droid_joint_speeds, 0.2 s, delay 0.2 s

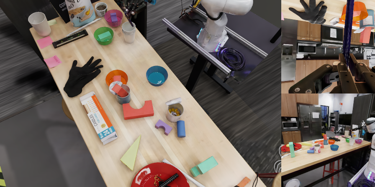R joints 26 -69 -80 -155 -13 164 -63, 423 -284 234, 88 24 -41, -25 97 2, 12. Camera 934 366 976, -31 -33 -89, -74 68 0

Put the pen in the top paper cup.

[0.00, 0.01, 0.01, -0.01, -0.01, 0.02, 0.02, 1.00]
